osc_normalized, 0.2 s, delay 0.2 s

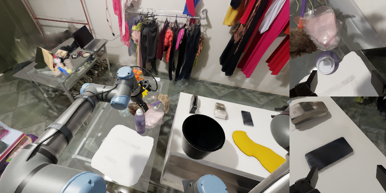R 452 -958 198, 54 49 -68, 66 -75 0, 88. L 437 4 346, 12 -24 -96, -83 -56 4, 82. Camera -119 9 1035, 68 -3 -73, -5 -100 0

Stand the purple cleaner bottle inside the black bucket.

[0.000, 0.000, 0.000, 0.000, 0.000, 0.000, -1.00, 0.021, 0.046, 0.002, 0.000, -0.007, -0.021, -1.00]
